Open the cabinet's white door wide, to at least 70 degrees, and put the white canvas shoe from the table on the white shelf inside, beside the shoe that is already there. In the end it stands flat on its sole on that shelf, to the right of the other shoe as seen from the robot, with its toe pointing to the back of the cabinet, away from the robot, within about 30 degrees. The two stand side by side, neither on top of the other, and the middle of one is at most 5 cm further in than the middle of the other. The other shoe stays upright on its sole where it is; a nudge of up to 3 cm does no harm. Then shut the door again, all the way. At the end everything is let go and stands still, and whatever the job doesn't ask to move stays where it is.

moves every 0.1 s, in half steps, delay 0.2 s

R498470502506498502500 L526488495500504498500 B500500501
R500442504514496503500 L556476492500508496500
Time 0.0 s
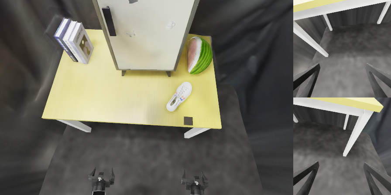C568 R572757232513554583599485494099e572732114 L433758236494556582598518495099e422732120

R500416506520492505492 L566466494504510496500
R506414502520494503492 L576466493504510494500
R514420498518496501495 L568474490502508496500
R508422498518494505494 L564470492504508496500
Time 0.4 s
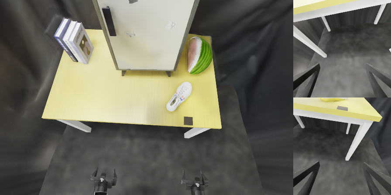C568 R570745234507546589599489498091e573732114 L440755235499557582598516491099e424733120

R506420498518494503494 L564470490502508496500
R510420500518496503500 L564472490502508496500
R506418500520494503495 L566470490504510496500
R506414502520494503495 L564472490502510496500
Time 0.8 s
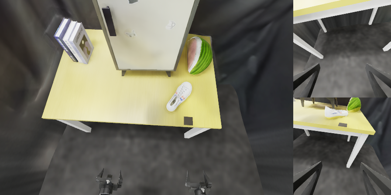C568 R569732234501536593600493502085e576731113 L450751234503557582598515486099e427733120

R508412504520494503500 L562472490502508496500
R508412504520494503494 L562468492504508496500
R506406506522494503494 L566468490504508494500
R506402508522494503500 L562468490502508496500
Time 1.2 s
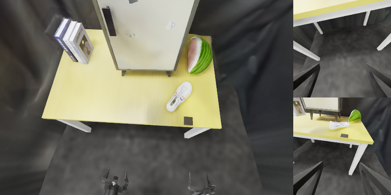C568 R569720234495526596600496507077e578730114 L459748232509557582597513481099e431734120

R504404506522494503494 L562468490502508496500
R506404506522494503494 L564466492504508496500
R506408506520494503500 L562466492504508496500
R506406506522494503495 L564464492504508494500e514500514
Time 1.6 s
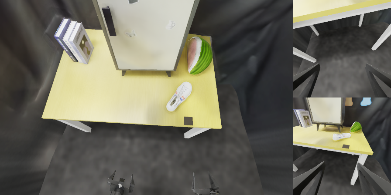C568 R568704235489514598599498512067e581729117 L469745230513557581596512476099e434735120

R504404504522494505495 L562464492504508496500e511498516
R504408502520494503500 L560466492504510496500
R504408504522494503494 L558460496504508494500
R506406504522494503494 L562458496504508494500
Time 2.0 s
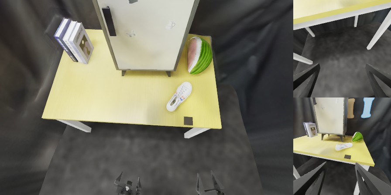C568 R567691236484503599599500516062e583728121 L478742228518557580595510471099e437735121

R506412502520494503500 L566458496506508494500
R506414502520494503500 L568456494506508496500e515496527
R506420502518496503500 L576454491504510494500e513494534
R506444500512498502500 L558458496506512496500
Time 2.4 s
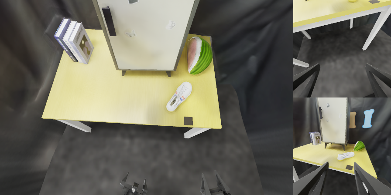C568 R567675237478489597598501522056e585726127 L488738226523557579594508467099e440735124

R504468498508500500500 L552462496504508494500
R506486496 L564462492502508494500
R506490498 L560460492504508494500e515494529
R506490498 L564456494504508494500e511492536
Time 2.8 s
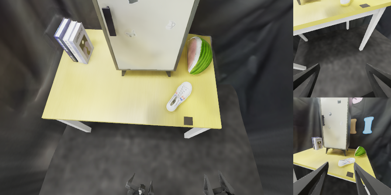C568 R567669237477484596597500523056e586724130 L497735225528556578592507462099e441734127

R506490498 L564460492504510496500
R506490498 L550468494504508496500
R502492498 L556470490502508496500
R500494498 L568464490502510494500e519488539
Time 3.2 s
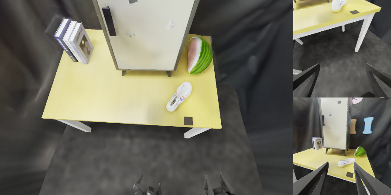C568 R567669237478484596597500523056e586724130 L508729224533554577590506457099e445733133

R500496500 L558464494502508494500e509488542
R500496500 L560468494502512498500
L564474490500510496500
L554480490500508496500
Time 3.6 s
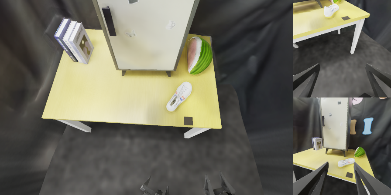C568 R567669237478483596597500523056e586724130 L517723223538552576588504453099e448732138

L558474490500508496500e517486539
L554476492500506498500e510482548
L544480494502508500500
L534488495500506500500
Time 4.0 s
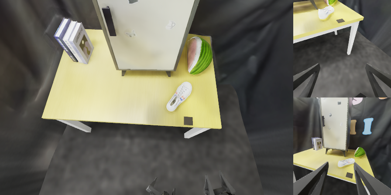C568 R567668237478483596597500523056e586724130 L528719221544551574586502448099e452731141

L538490495498506498500
L536490493e505484534
L538482495500506496500e503482540
L534484495504506502500
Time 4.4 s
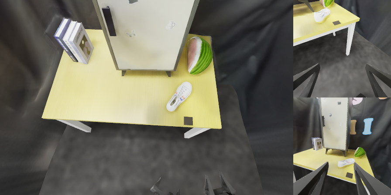C568 R567668237478483596597500523056e586724130 L532718220546551572585499447099e452729146

L518498497
L522498495498504500500e501486524
L520494495e497484532
L524488497
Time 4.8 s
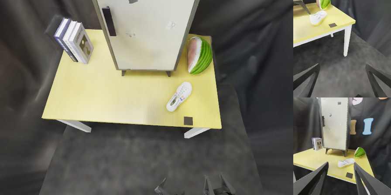C568 R567668237477483596597500523056e586724130 L536716219548551572584499445099e453727151

L514496500502502502500
L518500497
L520494497e501484528
L514494498e497484528
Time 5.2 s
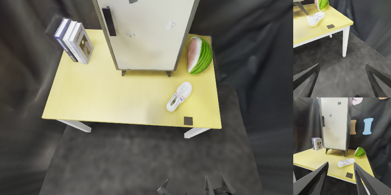C568 R567668237477483596597500523056e586724130 L539715219549550571582500443099e454725154

L514492498
hold
hold
hold
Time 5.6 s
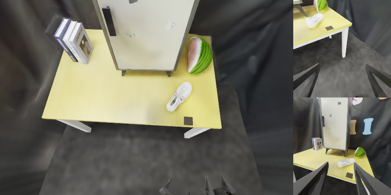C568 R567668237477483596597500523056e586724130 L541713219550549571582500443099e454723157

hold
hold
hold
hold
hold
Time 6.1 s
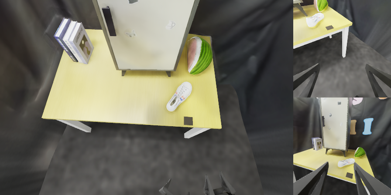C568 R567668237477483596597500523056e586724130 L541713219549550571582500443099e454723158

hold
B505501500
B510501500
B515502500
B519503499
B520503499
B521504499
B520504499
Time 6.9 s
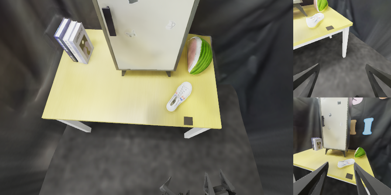C568 R567668240477483596597500523056e586724133 L541714222549550571582501443099e454723161

B520504499
B520504499
B520503499
B521503499
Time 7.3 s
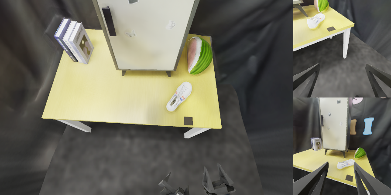C568 R567668245478483596597500523056e586724138 L541714227549550571582501443099e453723165

B521503499
B521504499
B520504499
B520504499
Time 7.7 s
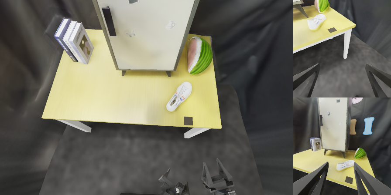C568 R567668249478483596597500523056e585724142 L541714231549550571582501443099e453723170

B520504499
B520504499
B520504499
B521504498
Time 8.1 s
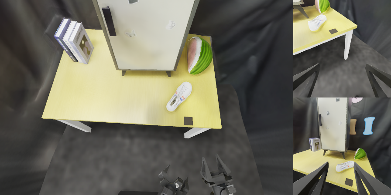C568 R567668254478483596597500522056e585724147 L540714236550550571582501443099e453723175

B521504498
B521504499
B520503499
B520503499
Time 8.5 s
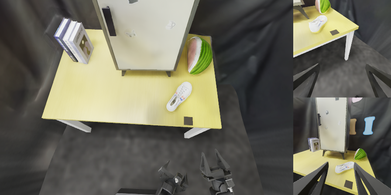C568 R567668259478483596598500522056e585724152 L540714241550550571582501442099e453723180

B520503499
B520504499
B520504499
B520504499
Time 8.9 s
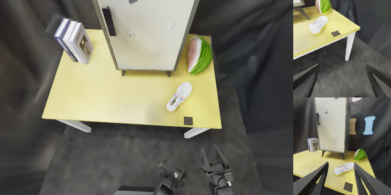C568 R567668264478483596598500522056e584724157 L540714246550550571582501442099e452723185

B520504499
B520504499
B521504499
B521504498
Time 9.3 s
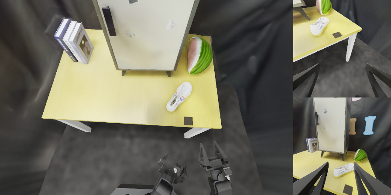C568 R566668268478483596598500522056e584724161 L540714250550550571581501442099e452723190

B521504498
B520503499
B520503499
B520503499
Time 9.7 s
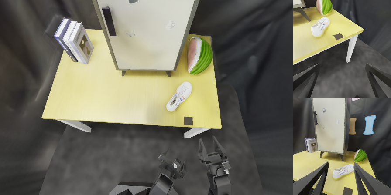C568 R566668273479483596598500522056e584724165 L540714255550550571581501442099e452723194

B520504499
B520504499
B520504499
B520504499
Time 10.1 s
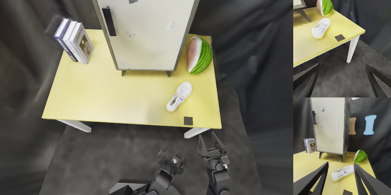C568 R566668278479483596598500521056e583724171 L540714260550550570581501442099e452723200

B520504499
B521504498
B521504498
B521504499
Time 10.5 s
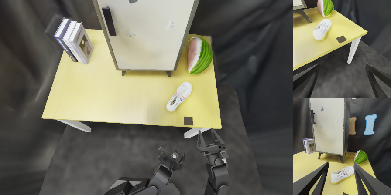C568 R566668282479483596598500521056e583724175 L540714265550550570581501441099e451723205

B521504499
B520503499
B520503499
B520503499
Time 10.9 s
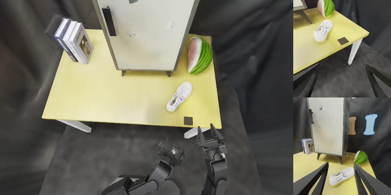C568 R566668287479483596598500521056e583724179 L540714269551550570581501441099e451723209

B520504499
B520504499
B520504498
B520504498
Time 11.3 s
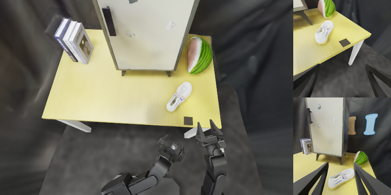C568 R566668291479483596598500521056e583724184 L540714273551550570581501441099e451723214

B520504499
B521504499
B521504499
B521504499
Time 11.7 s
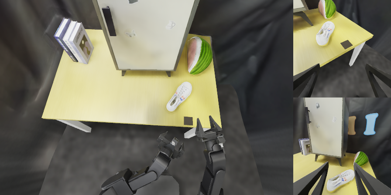C568 R566668296480483596598500521056e582724188 L540714278551550570581501441099e451723219

B520504499
B520503499
B520503499
B520503499
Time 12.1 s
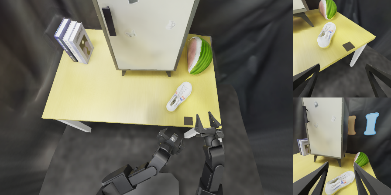C568 R566668301480483596598500520056e582724194 L539714284551550570581501441099e451723224

B520504498
B520504498
B520504498
B520504499
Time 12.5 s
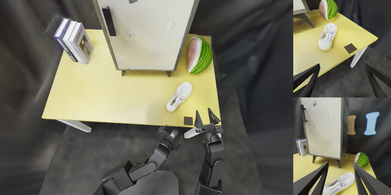C568 R566668306480483597598500520056e582724198 L540714288551550570580501441099e451723229

B521504499
B521504499
B521504499
B520504499
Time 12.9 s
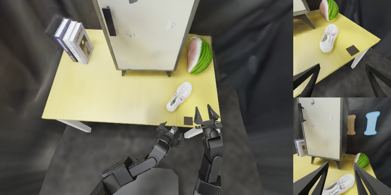C568 R566668310480483597598500520056e582724203 L540714293551550570580501440099e451723234

B520504499
B520503499
B520503499
B520503499
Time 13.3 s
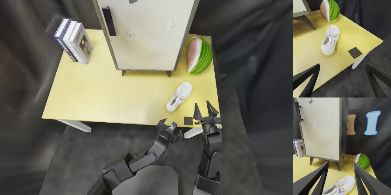C568 R566668315480483597598500520056e582724208 L539714298551550570580501440099e450723239

B520504499
B520504499
B520504498
B521504498
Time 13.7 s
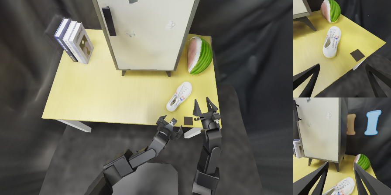C568 R566668320481483597598500520056e582724212 L540714302552550570580501440099e450723244

B521504499
B521504499
B520504499
B520504499
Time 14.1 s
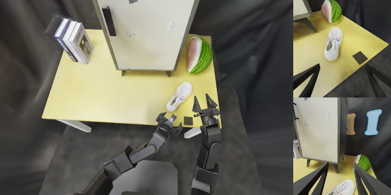C568 R566668324481483597598500519056e581724217 L540714307552550569580501440099e450723249

B520504499
B520503499
B520503499
B520503498
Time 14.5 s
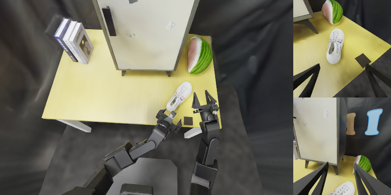C568 R566668328481483597598500519056e581724221 L539714311552550569580501440099e450723253

B520504498
B521504499
B521504499
B521504499
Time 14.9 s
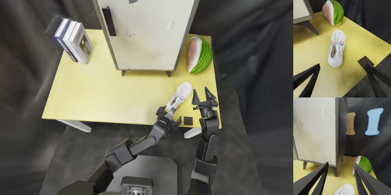C568 R567668334481483597598500519056e581724226 L540714316552550569580501440099e450723258

B520504499
B520504499
B520504499
B520504499
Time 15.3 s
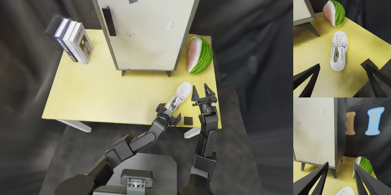C568 R567668338481483597598500519056e581724231 L540714321552550569580501439099e450723263

B520504499
B520503498
B515503499
B511502499
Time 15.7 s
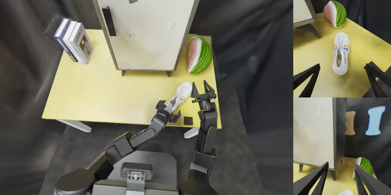C568 R567668343482483597598500519056e581724235 L540714326552550569580501439099e450723268

B506502499
hold
hold
hold
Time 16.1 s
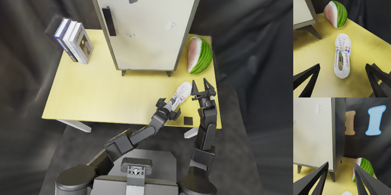C568 R567668345482483597598500518056e581724237 L540714328552550569579501439099e450723270

hold
L505520508502502498500
L509540515504502496500
L508566521502500498500
L506580520502500498500
L504580520500500500500e486500503
